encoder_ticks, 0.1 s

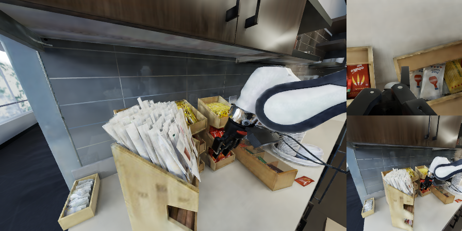R joints 4 -26 6 -149 12 141 8, 459 92 187, 27 14 -95, 11 98 17, 55. Camera 240 454 494, 80 -50 -32, -54 -84 -4
2090,1750,2115,351,2184,3653,2137,55

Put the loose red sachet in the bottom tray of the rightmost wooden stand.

2108,1671,2045,287,2194,3639,1998,56
